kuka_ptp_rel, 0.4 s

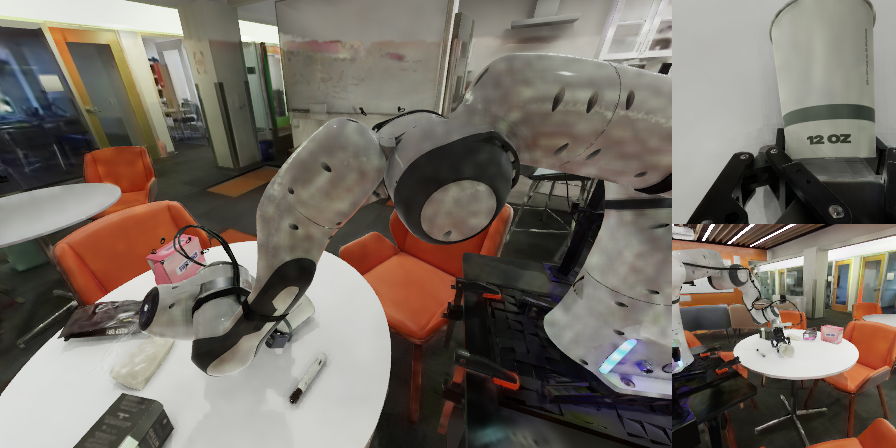R joints 21 77 -7 -60 -25 108 -37, 626 59 12, -22 -61 -76, -93 36 -1, 67. Camera 294 451 587, 33 -81 -48, -93 -36 -4

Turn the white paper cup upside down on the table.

PTP_REL {A1 -0.33, A2 -1.92, A3 -0.39, A4 -3.41, A5 -0.35, A6 1.68, A7 0.06}
GRIP(67.5)
